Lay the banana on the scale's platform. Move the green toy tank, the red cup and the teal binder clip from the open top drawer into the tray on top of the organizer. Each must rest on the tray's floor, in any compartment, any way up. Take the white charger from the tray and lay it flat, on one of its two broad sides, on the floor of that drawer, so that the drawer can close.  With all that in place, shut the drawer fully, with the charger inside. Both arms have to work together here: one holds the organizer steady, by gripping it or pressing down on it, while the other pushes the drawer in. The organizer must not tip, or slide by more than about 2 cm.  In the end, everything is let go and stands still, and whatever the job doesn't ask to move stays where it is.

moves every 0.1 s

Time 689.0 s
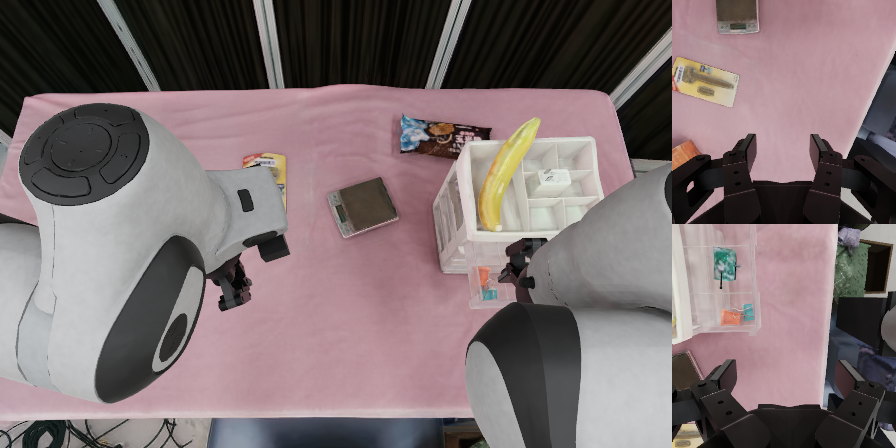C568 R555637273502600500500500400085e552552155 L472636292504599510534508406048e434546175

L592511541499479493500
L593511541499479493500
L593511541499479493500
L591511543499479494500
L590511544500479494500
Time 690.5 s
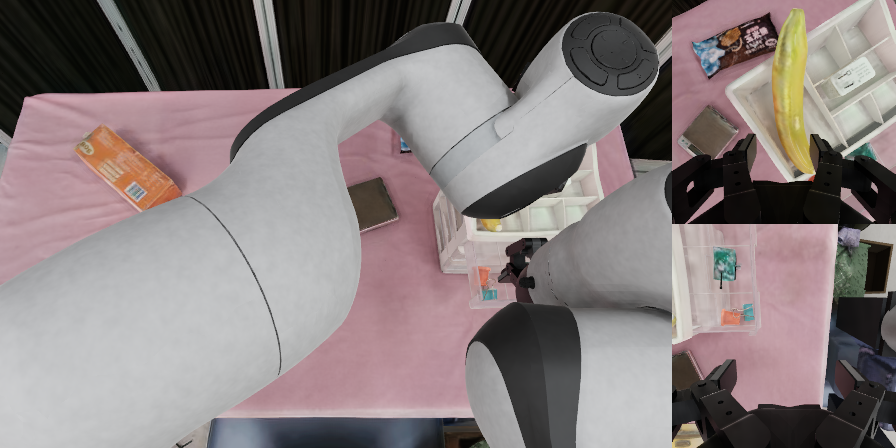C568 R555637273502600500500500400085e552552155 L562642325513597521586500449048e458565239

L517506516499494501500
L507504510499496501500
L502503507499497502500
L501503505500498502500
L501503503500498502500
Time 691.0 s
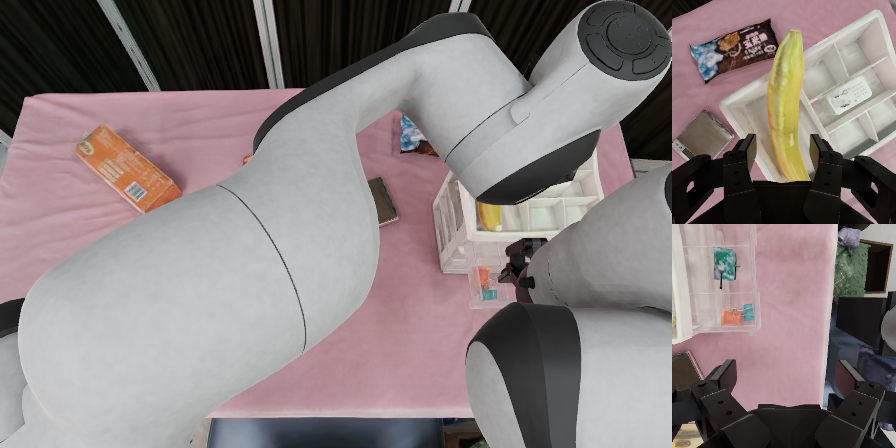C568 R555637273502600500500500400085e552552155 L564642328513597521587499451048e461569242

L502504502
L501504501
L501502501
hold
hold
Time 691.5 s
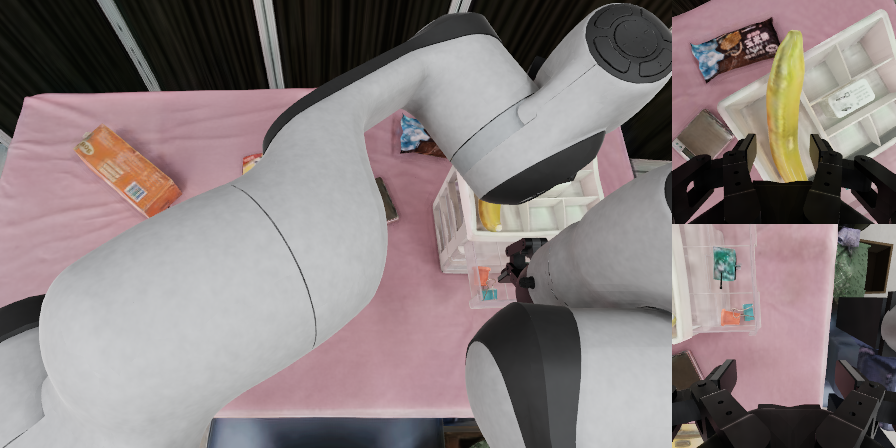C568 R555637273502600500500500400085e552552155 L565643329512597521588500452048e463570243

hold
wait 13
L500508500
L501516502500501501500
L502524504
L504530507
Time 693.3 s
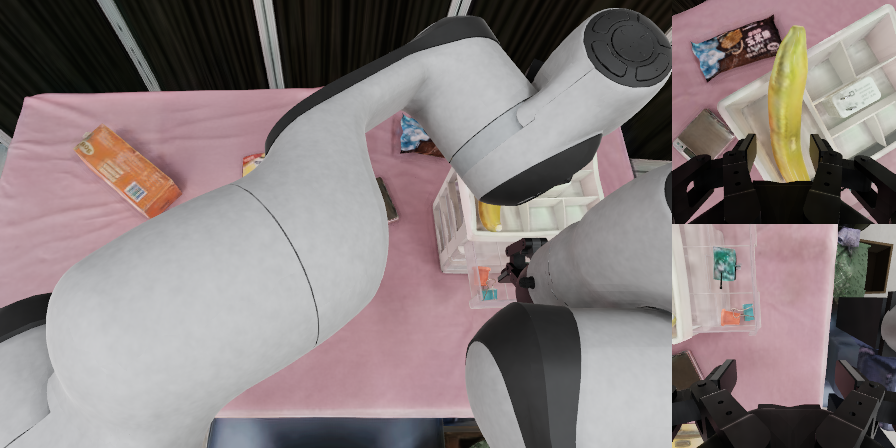C568 R555637273502600500500500400085e552552155 L564646329510597521588501452048e463571243

L506532509
L508530510
L509521510
L509513508501500497500
L508506507501500497500
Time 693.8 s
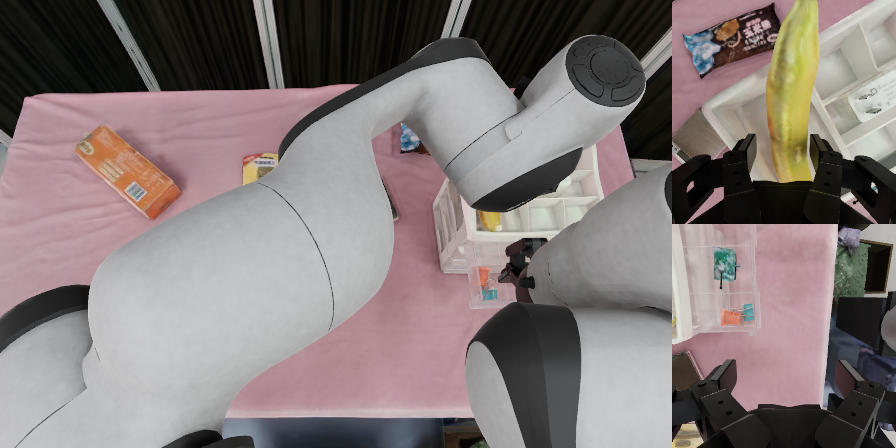C568 R555637273502600500500500400085e552552155 L564654330509598520588502452048e464574245

L508502507502500497500
L508501507502500497500
L508501507502500497500
L507502506
L505503504
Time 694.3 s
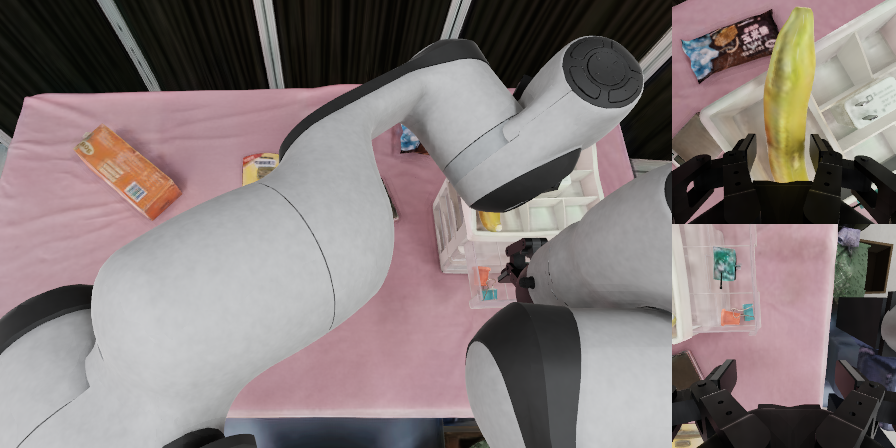C568 R555637273502600500500500400085e552552155 L565654331511597521587501452048e465574246

L503502503500500499460
L502501502500500499460
L501500501500500500460
L500499500500500500466
L500488500500500500469
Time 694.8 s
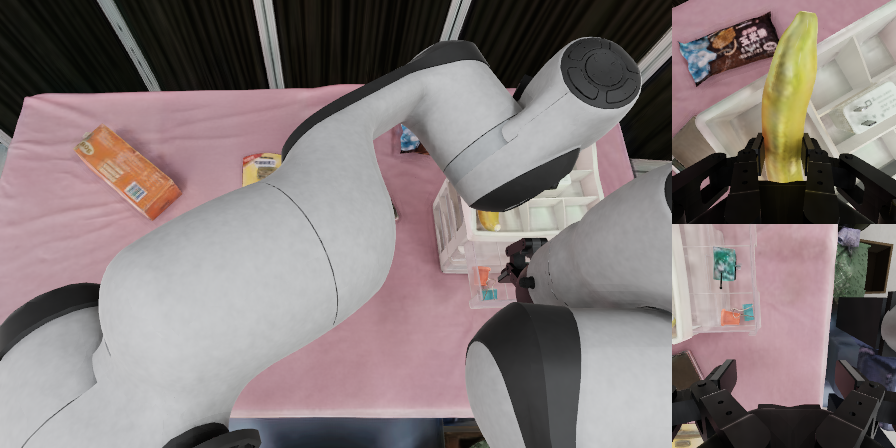C568 R555637273502600500500500400085e552552155 L566654332512597521588500452031e465575246

L500476500500500500469
L496463500500500500469
L490455499
L470462500496499506490
L452471502493499510490
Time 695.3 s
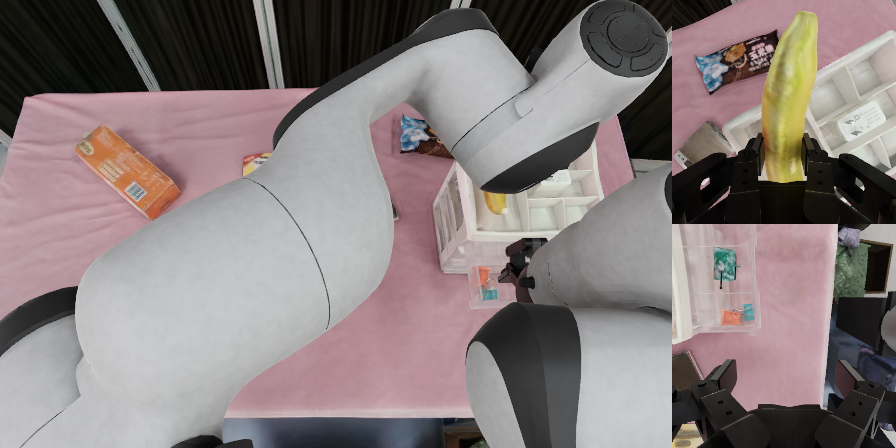C568 R555637273502600500500500400085e552552155 L564644335511596524589502454031e465574245

L433492506490498514490
L423508509489498515490
R504503503500493500479 L426531508488497516490
R508507507500487500479 L434547504488497516490
R515513512500476500482 L444562500488497516490
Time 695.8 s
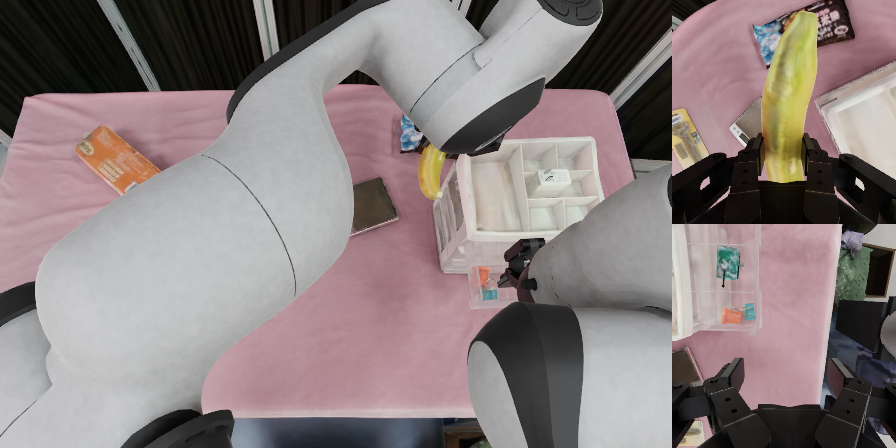C568 R556637274502600500507500400068e553552155 L540650343491598516590515459031e462574248

R520519515500468500492 L451571498488498516490
R523524518499463500500 L453574499489498516490
R522528518499461500500 L454572501490498516490
R522529518499459500500 L457565502491498516490
R521529518499459500500 L460558504492498515490
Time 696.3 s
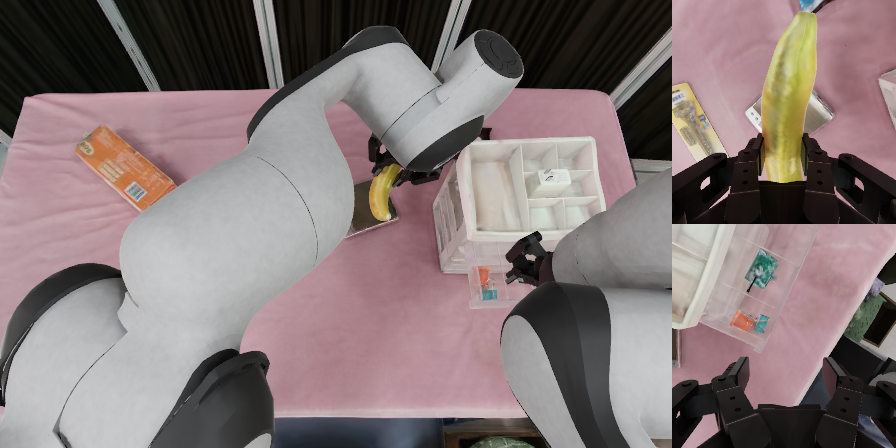C568 R565643279502600502549501413064e557549162 L523679344472596505588528461030e464585254

R521528518498458500500 L469544504493498512490
R521527518498458500500 L476533504494498510490
R522526519499458500500 L485516502495499507490
R523525521499459500500 L492503500496500504490
R523524522499459500500 L496495499497501502490
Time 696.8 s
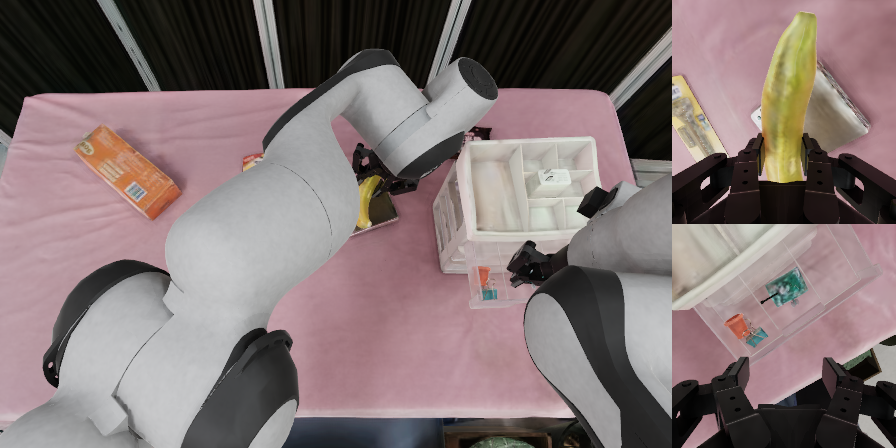C568 R573651284500600502585501447064e562547171 L516691346464593500586534462030e467594258

R524524523499459499500 L496492498497501502490
R524524523499459499500 L495492497497501502490
R524524522498460498500 L494494496497501502490
R520521519498466498500 L495496497497501501490
R517518516498473498500 L497498497
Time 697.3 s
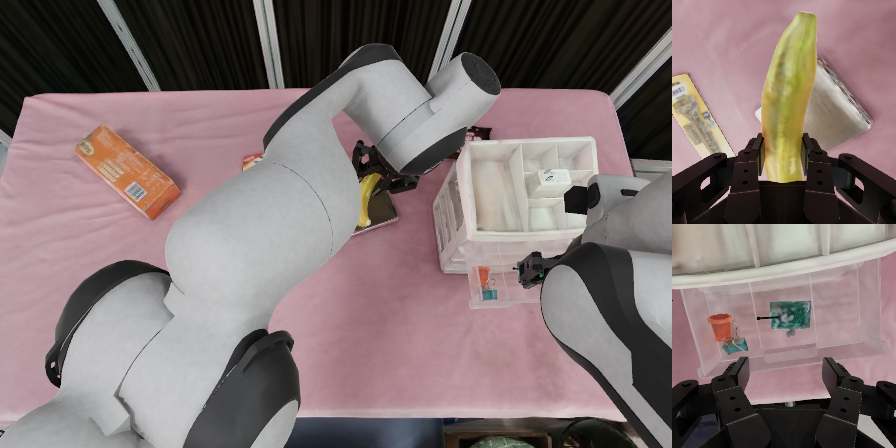C568 R581658289499600501600501491064e565545181 L516689346462592499585535461030e467594258

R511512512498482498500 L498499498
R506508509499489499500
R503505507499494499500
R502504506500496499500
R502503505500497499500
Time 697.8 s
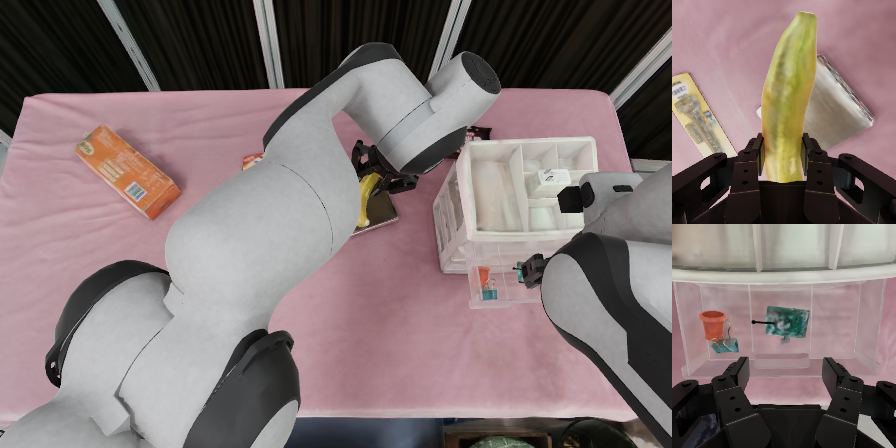C568 R583660291499600500600501501064e565545185 L515689346462592499585535460030e467594258

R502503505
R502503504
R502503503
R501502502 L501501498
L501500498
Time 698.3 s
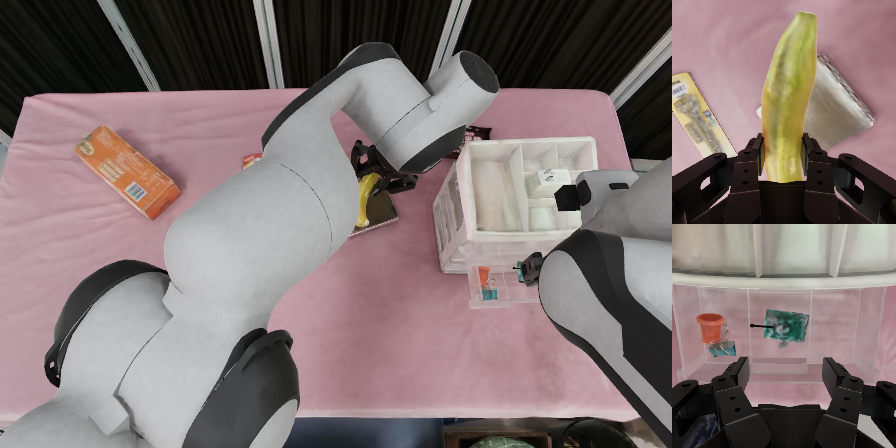C568 R583661292500600500600500503064e565545187 L515689346462592498585534460030e467594258

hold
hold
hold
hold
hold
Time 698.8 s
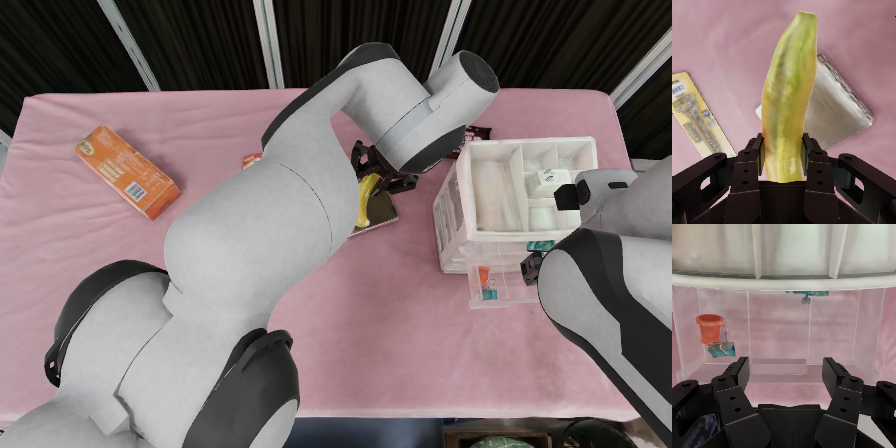C568 R583661292501600500600499503064e565545187 L515689346462593498585534460030e467594258

hold
R500509498 L502510499
R500519498 L504519499499502500490
R500522492 L505526499
R499523485 L505532500
R498517478 L506532502
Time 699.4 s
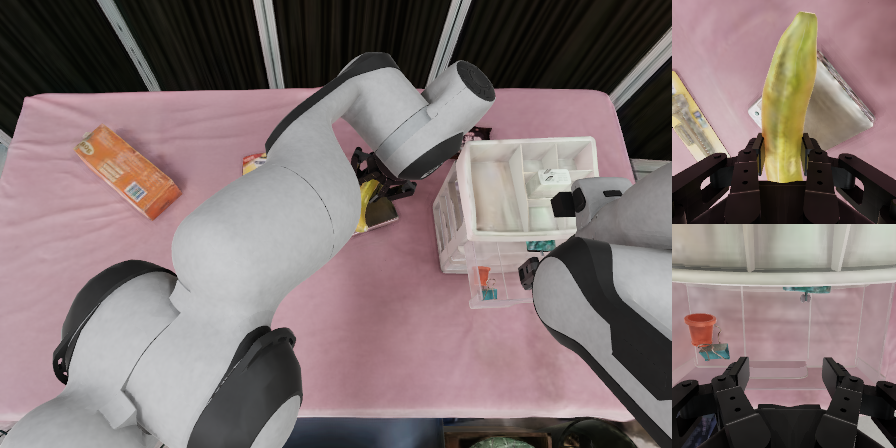C568 R584666291501600499600499503064e565545189 L515695344462592496585534458030e468596259

R498511473 L506531504
R499505472 L505522505
R499501471 L505513507
R498499476 L504507508
R498499482 L504503508503500499490
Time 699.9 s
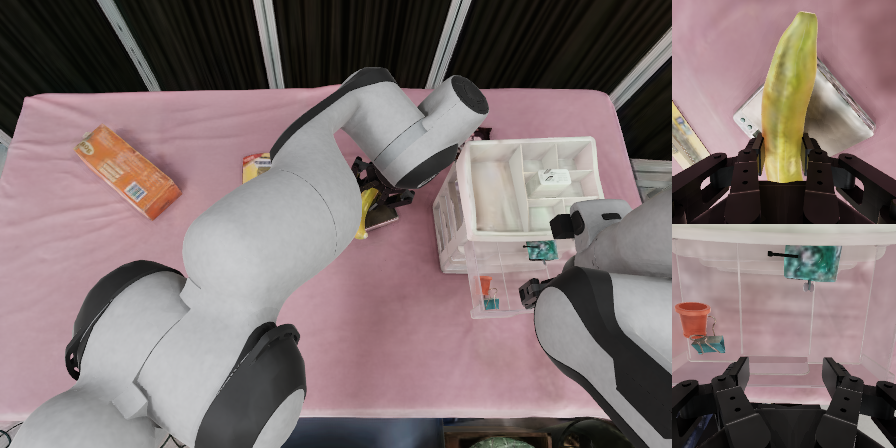C568 R584668284501600499600499505064e566545184 L515701343462592495584533458030e468599260

R497499487 L504503508503500499532
R497500491 L504503508503500499532
R498500492 L503503506502500500532
R498501492 L502503505502500500523
R501497505504503501500 L502503503501500500514
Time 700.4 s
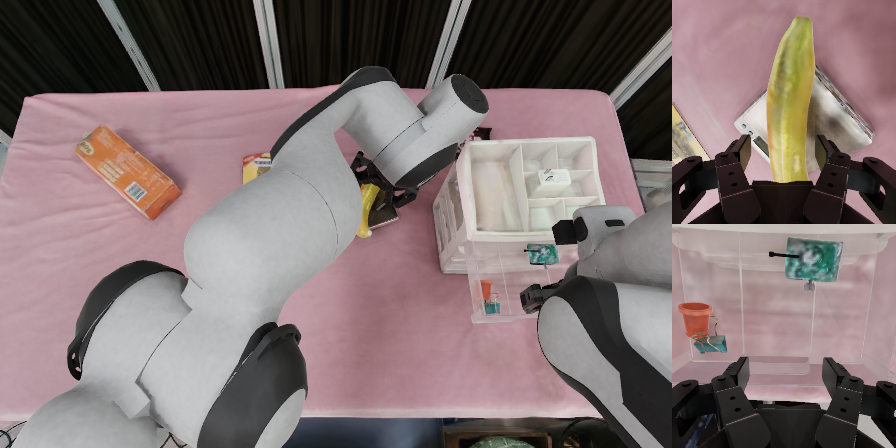C568 R584668283500600500600500504064e566545182 L516701345463593497585533458060e468599260

R505493520509504500500 L501503501501500500505
R508489534513505500500
R510487542515506500500
R511489540513506501500
R511491538511506501500
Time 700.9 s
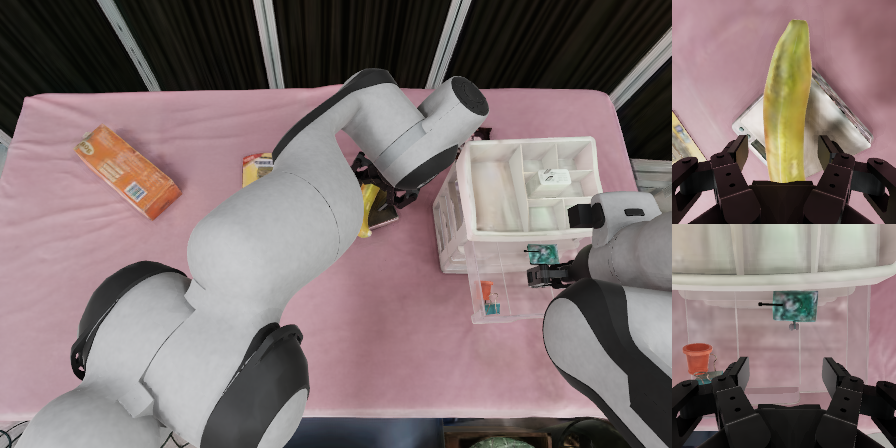C568 R586663293501599517600499500064e566545181 L517702345463593498585533458062e469600260

R509496528506505501500
R506500520503503501500
R503502514
R501502512
R501502511
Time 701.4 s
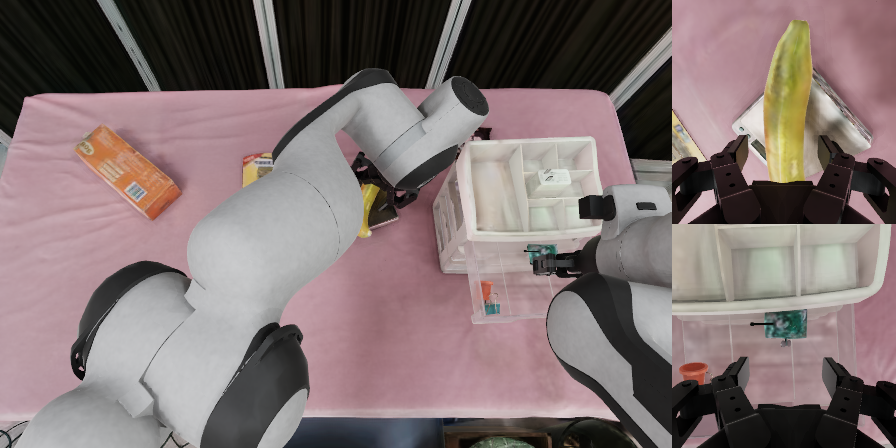C568 R588662296501598521600500496064e566545183 L517702345463593498585533458062e469600260

R500502511
R501502510
R501502507
R501501504
hold
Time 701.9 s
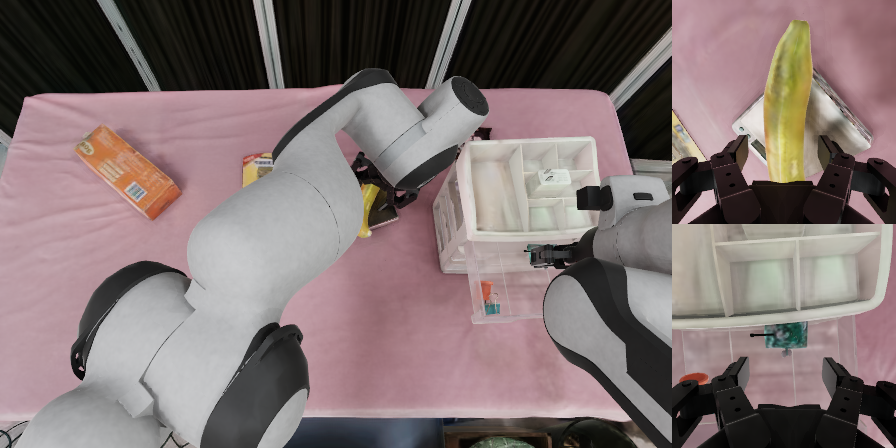C568 R588663299501598520600500496064e566545187 L517702345463593498585533458062e469600260

hold
R500499498
R500499498
R499499498
R499499498
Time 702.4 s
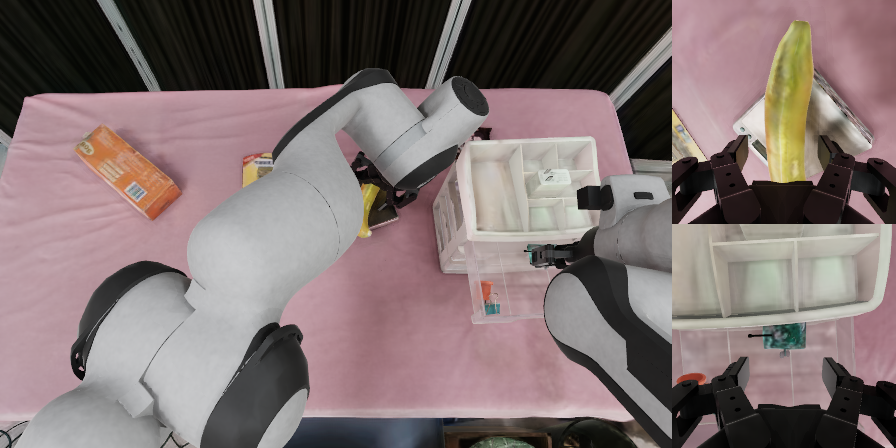C568 R589663299501598520600500496064e566545187 L516701345463593498585533458062e469600260

R499499498
R499499498
R499499498
R499499498
R499499498
R499500498
R499500497
R499501497
R499501498
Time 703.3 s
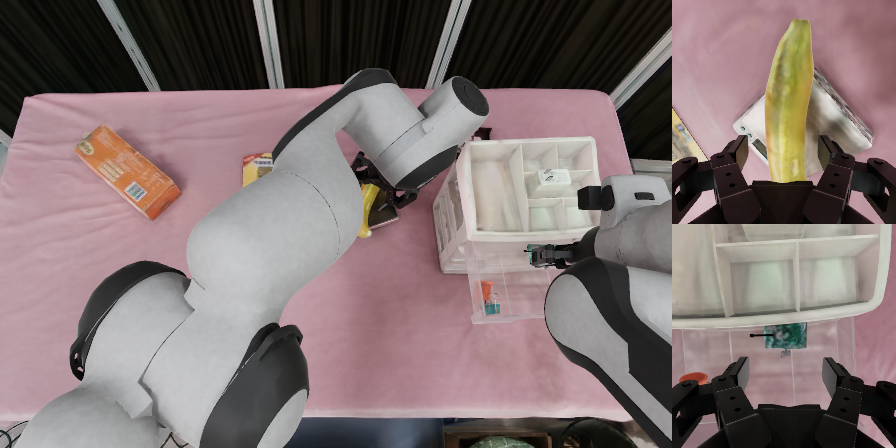C568 R588663299501598521600500496064e566545186 L516701345463593498585533458062e469600259

hold
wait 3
R501508502 L503488501
R501516504 L505477501
R502524506 L506464499
R502531509 L506454496
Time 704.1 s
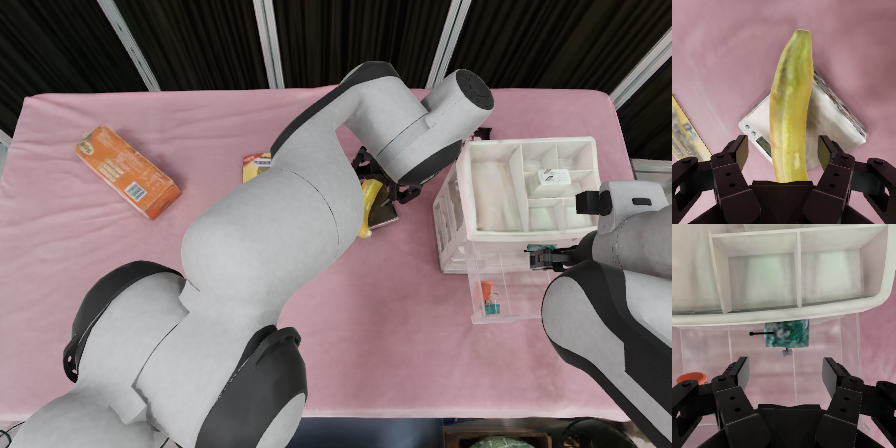C568 R588665299500598521600501496064e566545188 L518696346464593500585533459062e468596258

R502534511 L497450481501496498500
R501534512 L489449468503492494500
R501525510 L479449450505488490500
R502516509 L470448438507485486500
R502509508 L462447429508484484516
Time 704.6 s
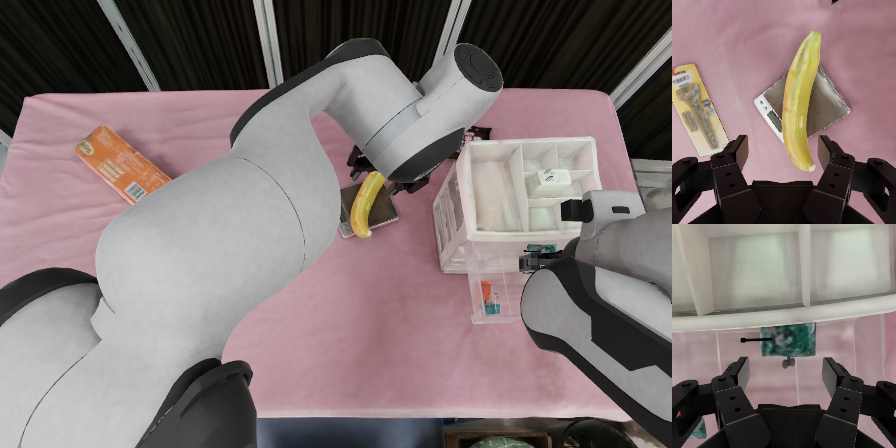C568 R588674300500598521600501496064e565545197 L518675341475597507592526471064e460576249

R502504508 L454451418508483485516
R502502508 L447462406506483487512
R502502507 L444475398504483488500
R501502506500500498460 L446485399503484489500
R501503505499501498460 L450485408504485488500
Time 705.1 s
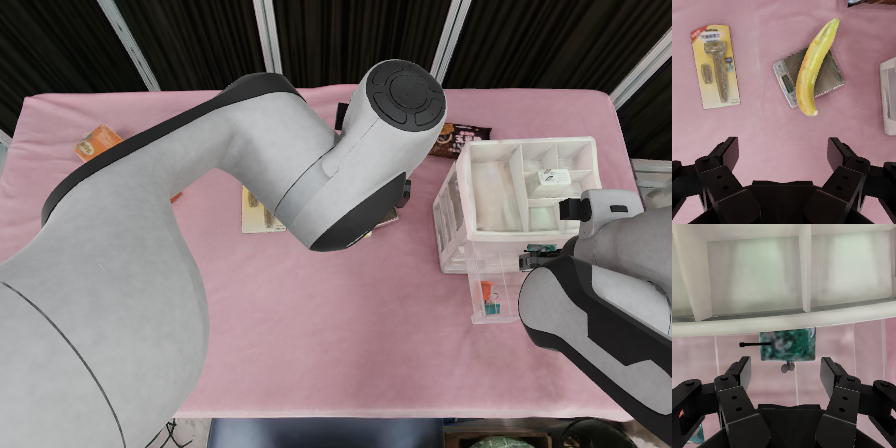C568 R588674301500598521600501496056e564545199 L505655318491598516599510492079e444550220

R501503503499501499460 L461482430505487489500
R501502501499501499460 L473475452506490489500
R501495490499501500460 L485478473505493492500
R501488479499501500460 L495485487503496494500
R501474475499502500460 L501492496501498496500
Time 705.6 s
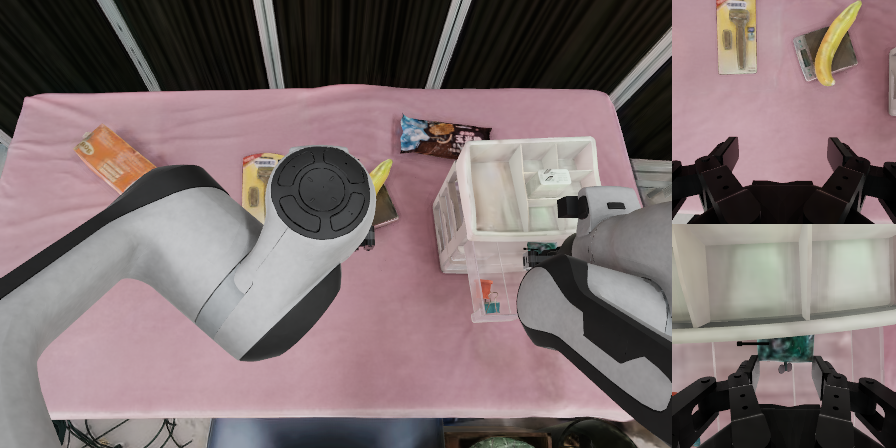C568 R589674301502598521600499497046e564545198 L494649302496598522600504502079e436544197

R500460471 L506496501499498496500
R494448478500508502490 L508498503499499496500
R490442485501513503490 L508497504499499496500
R486440495502522503490 L507497505499500497500
R485440503502530502490 L505498504
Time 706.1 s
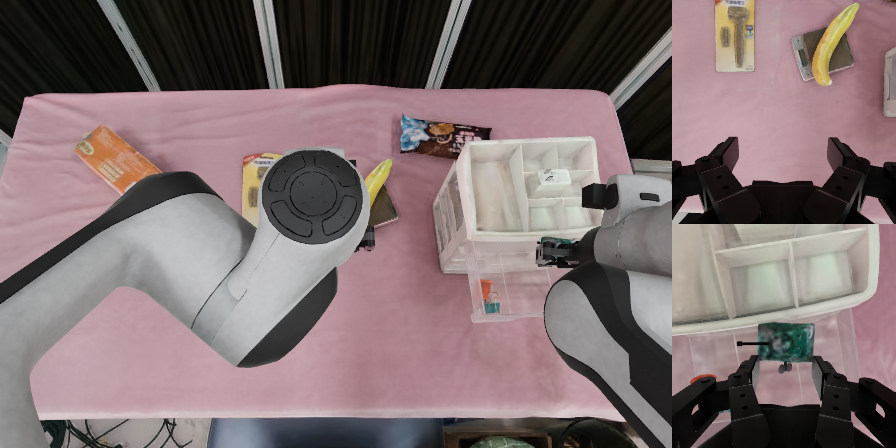C568 R586659299501598522599502484046e566545183 L495649301498598522600501504079e435544196

R488448507501529500490 L504498504
R492456507500526499490 L503498504
R498470503499518498490 L502499504
R504482497498512498490 L501500503
R508490492498507498490 L501501501
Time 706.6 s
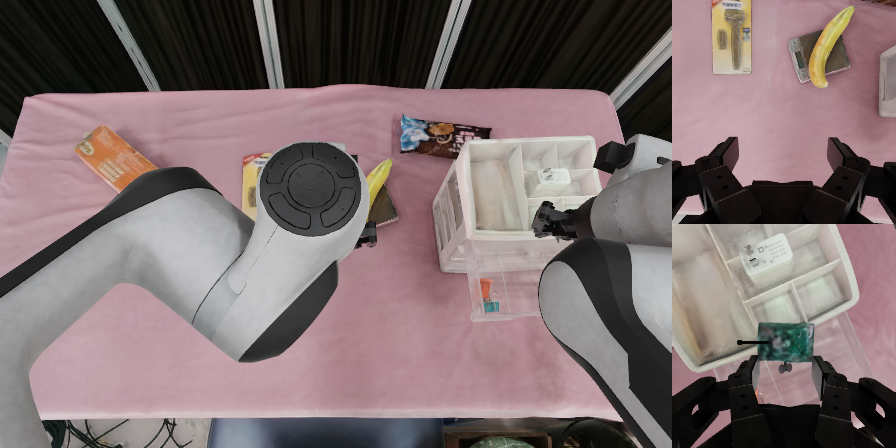C568 R582647304504597524592505462046e563545179 L496648302500598522600500503079e435544196

R509494490498505498490
R508494490498504498490
R507494490498503498490
R505494492498502498490 L499500498
R503494494 L499499498
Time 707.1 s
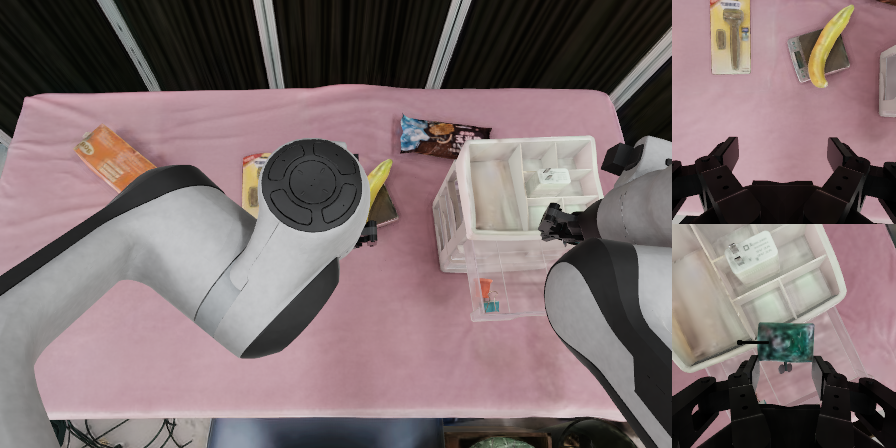C568 R584646302506597521591503459046e563545178 L496649303500598521600500503079e436544197

R501496497 L499499498
R499498499 L499499498
L499499498
hold
R500502500
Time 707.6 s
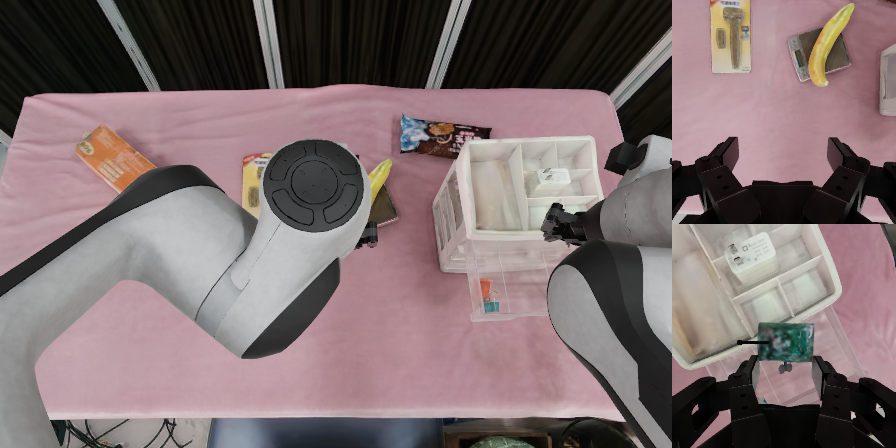C568 R584645301507597521591503458046e562545177 L496649302499598521600500503079e436544197

R500502500
R500502500
R500502500
R500502500
R500502500
R500502500
R500502500
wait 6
R495499507502507501490
R491499514503513502490
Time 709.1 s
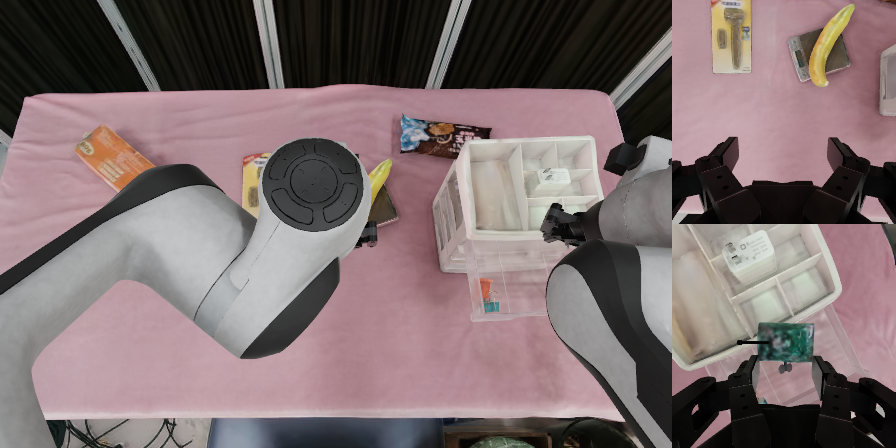C568 R584646301507598521590503456046e562545178 L496648302499598521600500503079e435544197

R483499523504523503490
R478498533505530503490
R475498540506535504490
R475498544506538504490
R476500544506539505490
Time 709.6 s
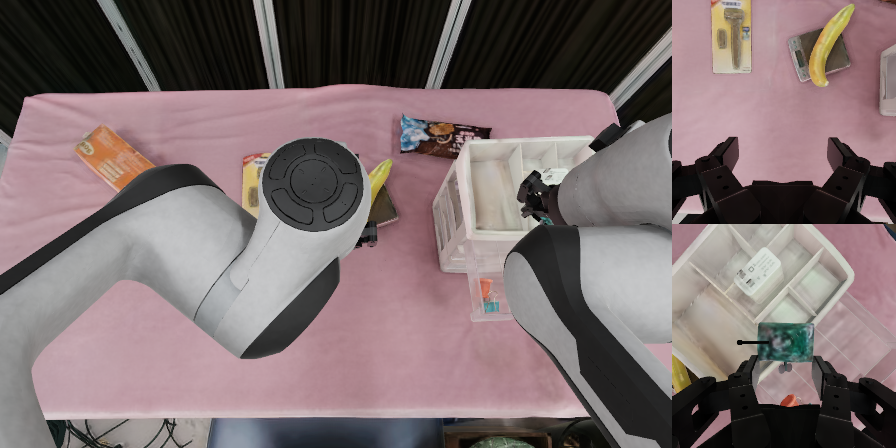C568 R575645309511597522567509427046e559544185 L496648302499598521600500503079e435544197

R477501543505539505490
R478500543505540505490
R478500544505540505490
R479499543505539505490
R480499541505537504490
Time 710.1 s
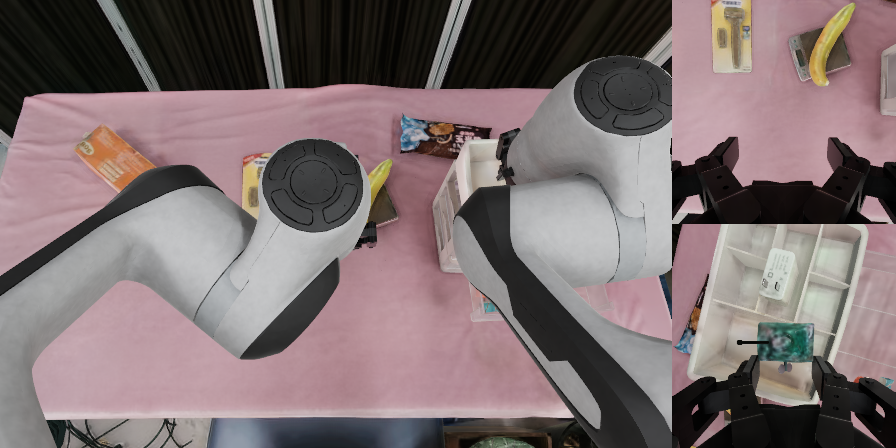C568 R566646322515596522525518405046e555544197 L496649302499598521600500503079e435544197

R485502535504530503490
R489505530503523502490
R494512521501514501490
R498517515500508500490
R500521510500505500490
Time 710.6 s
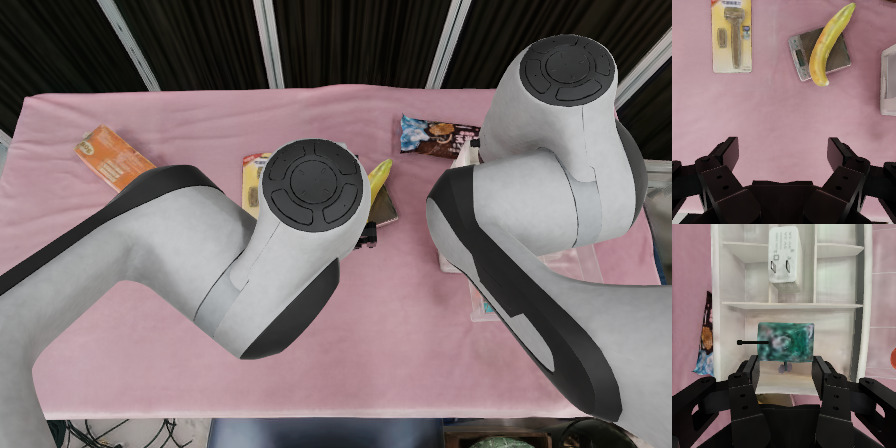C568 R562650328518596521503520402046e554545206 L496649302499598521600500503079e435544197

R501523509501503500490
R500524510
R499526509
R499519508
R498512506
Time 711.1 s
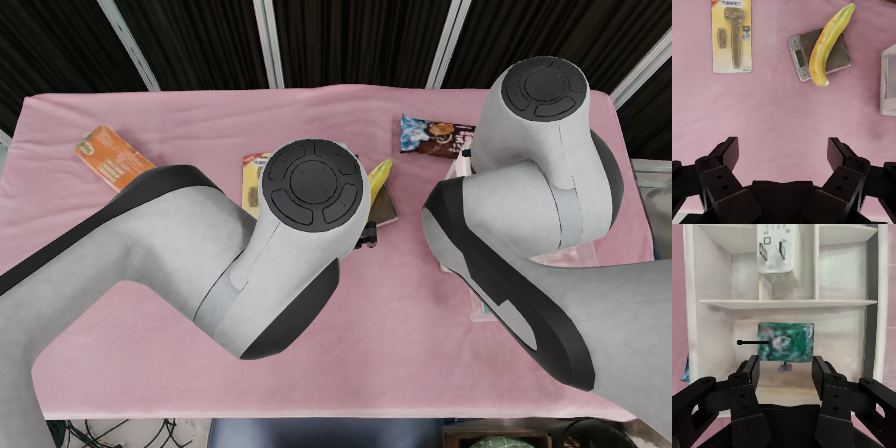C568 R562658329519596519501519402046e554546211 L496648302499598521600500503079e435544197

R498504506
R499501505
R499501504502501501514
R499502504502501500511
R499502503502501500511
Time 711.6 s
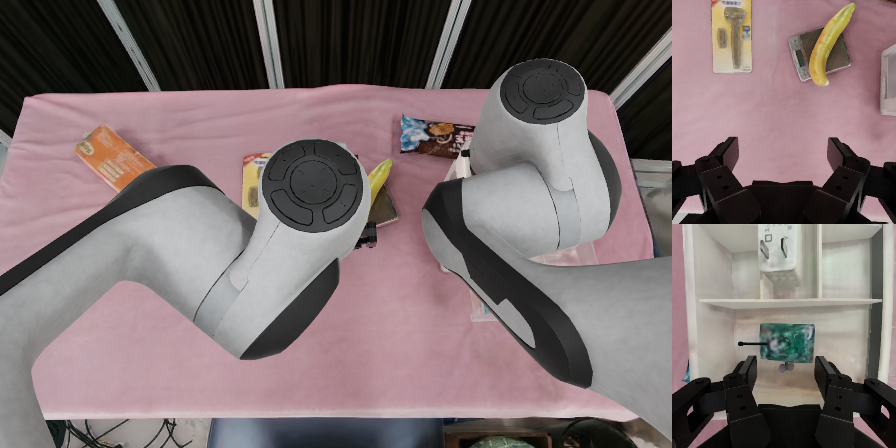C568 R562659330519596520501520402054e554546212 L496648302499598521600500503079e435544197

R499502502501500500506
hold
hold
hold
hold
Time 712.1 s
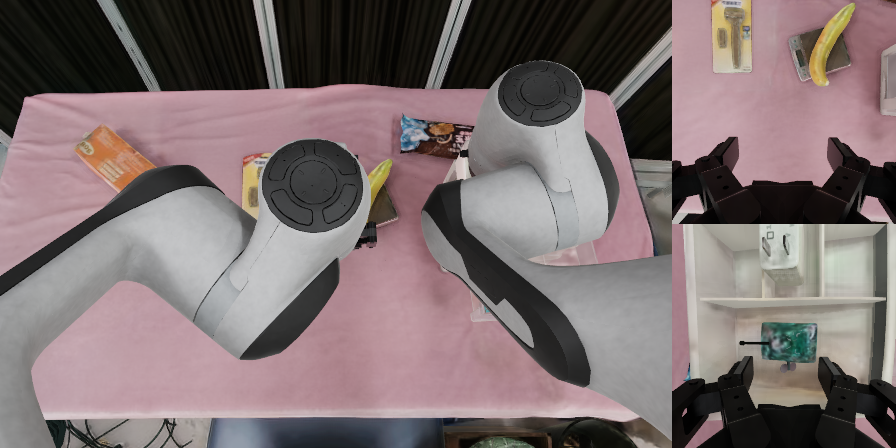C568 R562659330519596521501521402057e554546212 L496648302499598521600500503079e435544197

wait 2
R500487499
R501475499
R502460498
R504448496
R506451494500491497500
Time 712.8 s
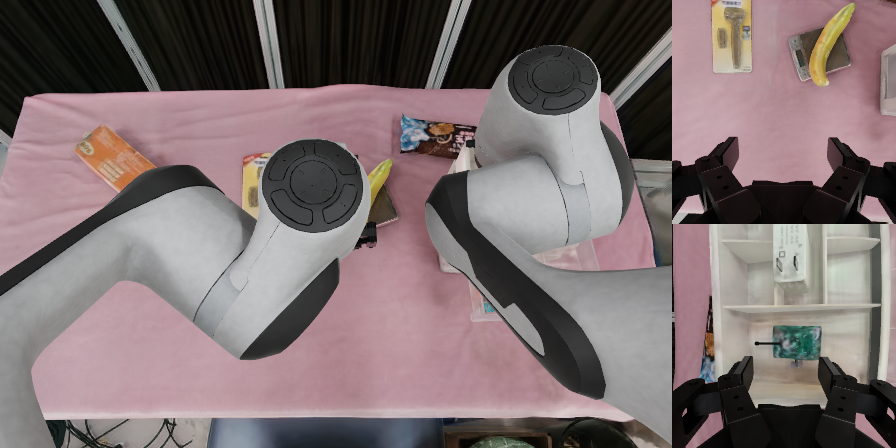C568 R563651332520595523501524403057e554546209 L496648302499598521600500503079e435544197

R508459493502481494500
R512472489502472490500
R517483485503467487500
R521489483504464486505
R522490482505463486505
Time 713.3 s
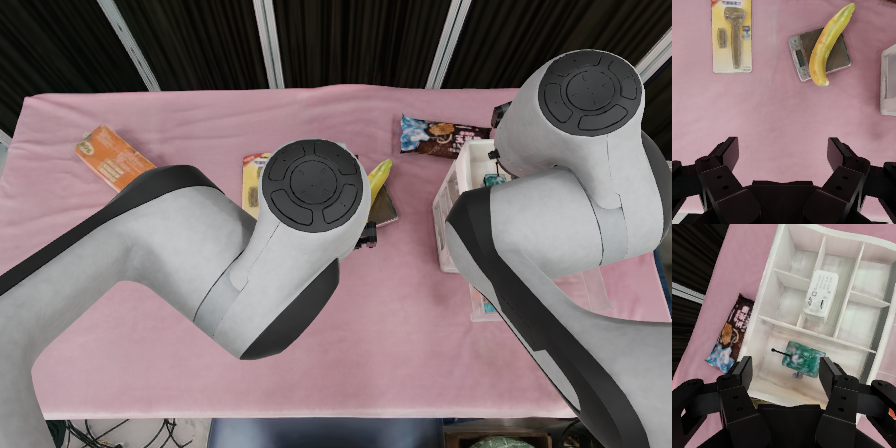C568 R567642331522591535536526410061e554544200 L496648302499598521600500503079e435544197

R524490481506462486500
R523489482506462486500
R523492483506462486500
R522494485506462486500
R520498488506462486500
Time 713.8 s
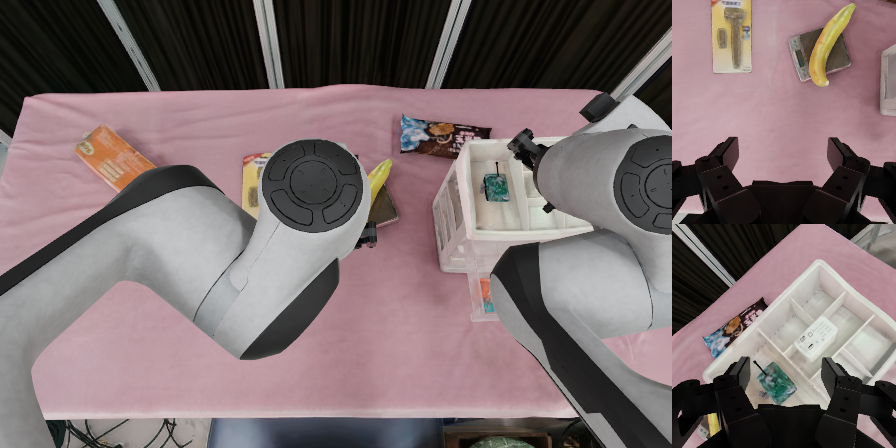C568 R577640327518584552576522438062e558544192 L496648302499598521600500503079e435544197

R517501490506462486500
R515503492506462486500
R514505494506462486500
R514506495506463487500
R513507496506463487500
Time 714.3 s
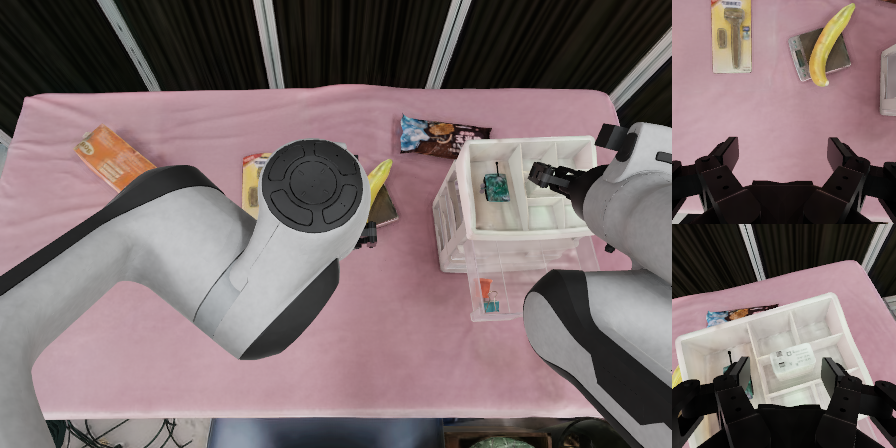C568 R585642326507577564598508480062e567545190 L496648302499598521600500503079e435544197

R509506496504469490500
R504506496503474493500
R498504497502482497500
R494502498501488500500
R492502498501493501500
